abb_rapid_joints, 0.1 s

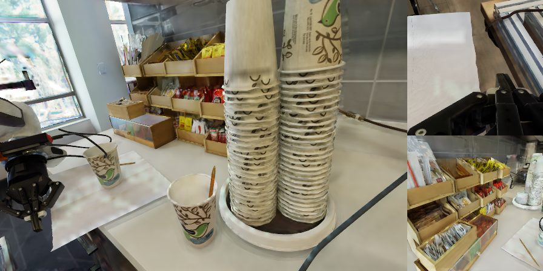R joints -18 -22 61 -167 -13 113 -28, 182 2 22, -22 -75 -63, -96 28 0, 1. Camera 203 -516 329, 66 64 -39, 65 -75 -12
MoveAbsJ [-17.7,-21.6,61.5,-167.0,-12.7,113.1,-28.3], vmax, fine, tool0;
g_MoveTo 0.5;

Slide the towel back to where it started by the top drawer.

MoveAbsJ [-23.3,-17.1,63.0,-167.4,-17.7,117.3,-25.2], vmax, fine, tool0;
g_MoveTo 0.0;
